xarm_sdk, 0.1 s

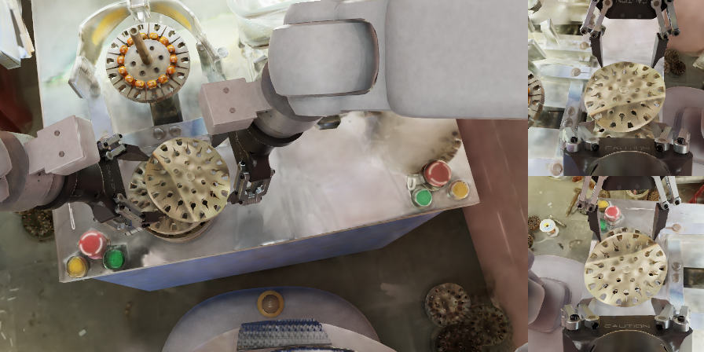R 308 57 128, -8 37 -93, 98 22 0, 78. L 293 148 129, 12 -42 -90, -97 -24 -1, 78. Camera 126 13 836, 24 -1 -97, -6 -100 0
right.set_servo_cartesian([308.1, 57.5, 127.8, 179.9, -22.2, 102.6])
right.set_gripper_position(655)
left.set_servo_cartesian([293.0, 148.0, 128.6, -179.3, -26.1, -76.3])
left.set_gripper_position(659)

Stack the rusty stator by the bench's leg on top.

right.set_servo_cartesian([295.8, 96.8, 127.5, 180.0, -23.7, 103.8])
right.set_gripper_position(641)
left.set_servo_cartesian([286.3, 167.9, 125.8, -180.0, -27.9, -75.9])
left.set_gripper_position(638)
